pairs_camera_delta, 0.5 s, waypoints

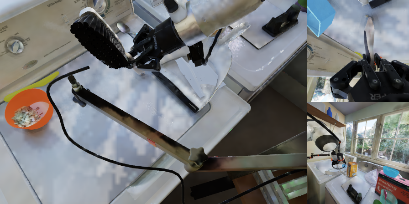R -66 -116 550, -78 32 54, 17 94 -31, 23. Camera 533, 0 -46 -89

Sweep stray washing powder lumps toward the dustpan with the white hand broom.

position x=+7 y=+3 z=-4 rotation rx=-1.1 ry=+0.4 rz=+0.2 grip=-23
